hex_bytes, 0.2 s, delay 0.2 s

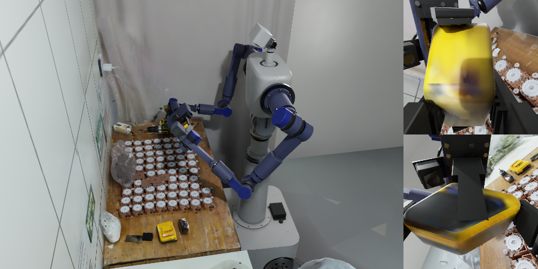R -99 1058 1611, 26 4 -97, -73 67 -17, 66. L -95 1065 1602, -4 29 96, 69 70 -18, 23. Camera 1291, 0 56 83, 100 0 0

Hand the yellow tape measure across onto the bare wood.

7FB7FE80380080080004E7FD7FD800800800800FFF
